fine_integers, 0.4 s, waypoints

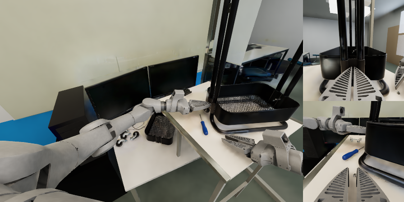R 476 -198 24, 63 66 -41, 72 -70 -2, 23. L 641 -126 104, 22 -97 -7, -98 -22 0, 2. Base. Head 13 36. Camera 46 35 547, 79 22 -58, 20 -98 -9
47613,-19828,2434,-21475,-8955,-13737,2250,64080,-12601,10385,14284,-11465,13318,235,0,0,0,2229,6331

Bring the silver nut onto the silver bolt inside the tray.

47819,-19805,2141,-19946,-10806,-12747,2232,64096,-12579,10407,14287,-11465,13321,316,-4,-7,-5,2239,6336
